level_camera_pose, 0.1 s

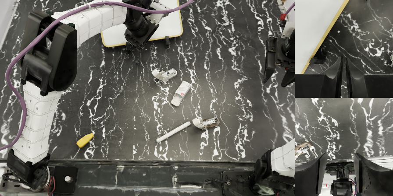R 370 576 372, 0 100 7, 98 1 -20, 49. L -16 652 548, 27 90 33, 74 2 -68, 5. Camera 707, 1 88 47, 100 -1 0
R592644343500600507598501480049 L496663387527590533574502432005

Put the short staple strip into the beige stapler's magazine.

R592644343500600507598501480050 L493665382512598514572501431004
